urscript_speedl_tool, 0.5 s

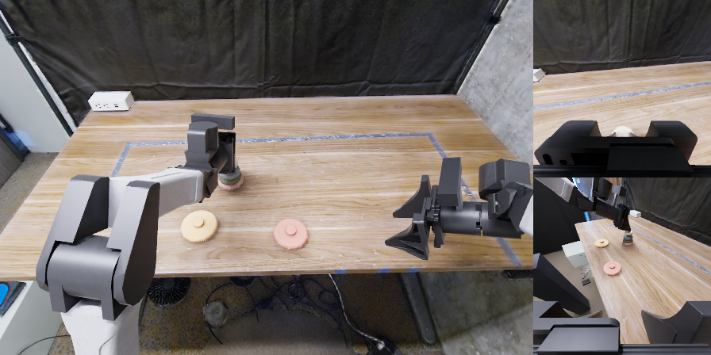R 261 505 321, -78 48 41, 47 0 88, 74. L -114 530 562, 13 38 91, 99 1 -15, 23. Camera 626, -1 73 68, 100 1 0

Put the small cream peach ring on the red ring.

speedl(in_tool([0.000, 0.000, 0.000, 0.00, 0.00, 0.00]), a=5) # right
rq_move(0) # right
speedl(in_tool([0.012, 0.081, -0.104, -0.19, 0.05, 0.07]), a=5) # left
rq_move(255) # left
